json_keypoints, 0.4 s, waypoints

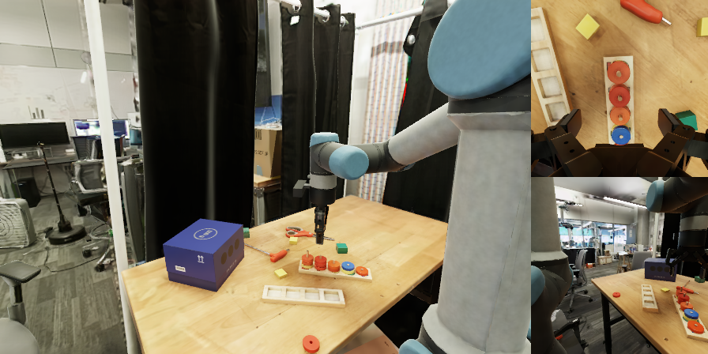R 464 -114 125, 0 0 -100, 50 -87 0, 85. Camera 57 491 496, 71 -66 -25, -69 -72 -2
{"arm": {"points": [463.2, -113.9, 245.3, 437.4, -68.9, 125.0, 489.8, -159.7, 125.5]}}

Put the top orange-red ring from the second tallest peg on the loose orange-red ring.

{"arm": {"points": [462.8, -116.2, 235.4, 434.9, -71.2, 115.6, 489.9, -160.6, 115.2]}}
